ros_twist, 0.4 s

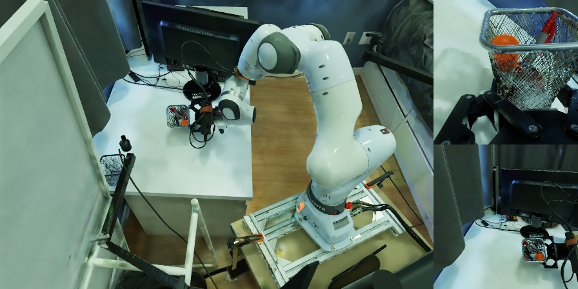R 624 277 73, 62 70 -35, 72 -33 61, 77. Camera -237 499 1038, 54 -25 -80, -41 -91 0

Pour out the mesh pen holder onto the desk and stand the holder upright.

twist: {linear: {x: -0.002, y: -0.001, z: 0.002}, angular: {x: -0.45, y: -0.50, z: 0.24}}
gripper: {position: 0.037}
